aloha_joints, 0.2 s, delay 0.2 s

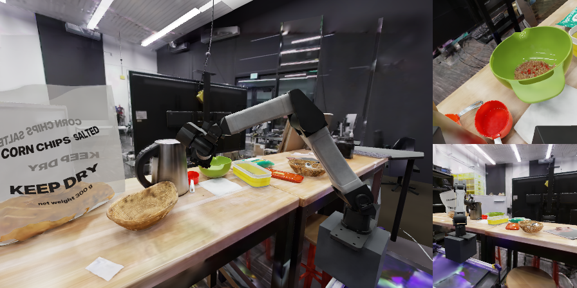R joints 45 127 105 -36 66 80, 461 273 128, 80 -49 -34, -59 -70 -39, 24. Camera -103 616 327, 78 -60 -17, -60 -80 3
[0.793, 2.208, 1.828, -0.631, 1.151, 1.397, 0.33]

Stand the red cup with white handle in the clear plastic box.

[0.772, 2.251, 1.853, -0.604, 1.159, 1.398, 0.32]
